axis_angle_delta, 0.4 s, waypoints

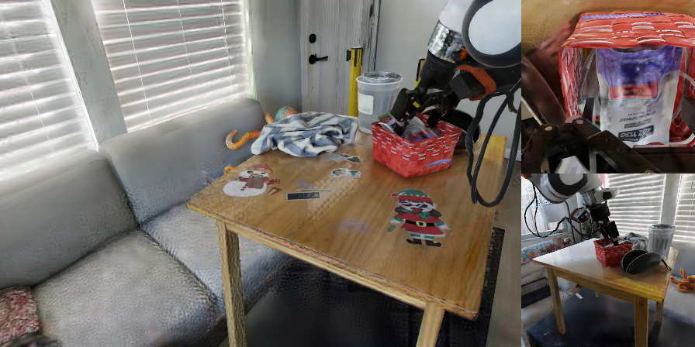R 474 -46 81, 33 -11 -94, 29 96 -1, 81. Camera 140 595 348, 72 -51 -47, -61 -79 -7

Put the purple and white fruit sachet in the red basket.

position: -0.2 0.3 2.5; rotation: 0.80 0.46 0.38 0.5; gripper: 8.1
